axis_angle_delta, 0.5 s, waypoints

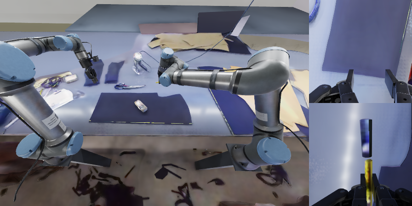R 567 -52 120, 18 10 -98, -96 -20 -20, 10. L 496 469 183, -43 -26 -86, -84 -23 49, 48. Camera -112 -14 770, 57 1 -82, 2 -100 1

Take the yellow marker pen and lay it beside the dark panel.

right position: 2.9 -7.7 -5.7; rotation: -0.32 0.70 -0.64 15.1; gripper: 0.0
left position: -4.5 14.4 -2.3; rotation: 0.13 -0.62 -0.78 17.1; gripper: 4.8
